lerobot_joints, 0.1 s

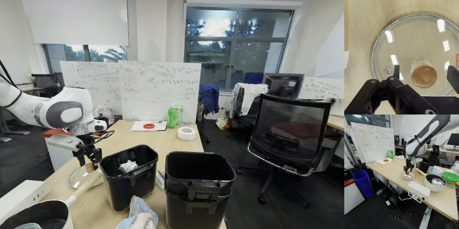R joints 8 44 -4 -94 4 136 3, 681 55 55, -2 -1 -100, 2 100 -1, 71. Camera 301 -423 474, 91 26 -31, 29 -96 4
{"j1.pos": 8.4, "j2.pos": 44.1, "j3.pos": -4.1, "j4.pos": -93.7, "j5.pos": 4.2, "j6.pos": 136.5, "j7.pos": 2.5, "grip.pos": 79}

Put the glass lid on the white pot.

{"j1.pos": 7.9, "j2.pos": 44.9, "j3.pos": -3.7, "j4.pos": -93.2, "j5.pos": 4.5, "j6.pos": 137.8, "j7.pos": 1.6, "grip.pos": 66}
